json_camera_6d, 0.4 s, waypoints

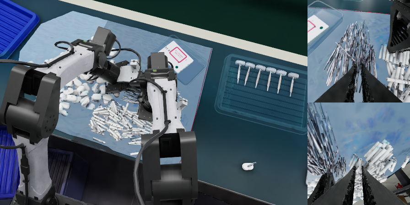R -26 32 902, -24 34 91, -13 92 -37, 16. L -57 -45 938, 67 39 63, -20 91 -35, 14. Camera 890, 0 -36 -93
{"right": {"position": [-0.026, 0.032, 0.902], "rotation": [0.963, 0.209, 0.172, -0.132, 0.918, -0.374], "gripper": 0.016}, "left": {"position": [-0.057, -0.045, 0.938], "rotation": [0.718, -0.108, -0.688, -0.202, 0.913, -0.354], "gripper": 0.014}}

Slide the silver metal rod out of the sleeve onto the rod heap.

{"right": {"position": [-0.011, 0.026, 0.867], "rotation": [0.973, 0.207, 0.104, -0.155, 0.915, -0.373], "gripper": 0.040}, "left": {"position": [-0.058, -0.049, 0.929], "rotation": [0.719, -0.110, -0.687, -0.200, 0.913, -0.355], "gripper": 0.013}}
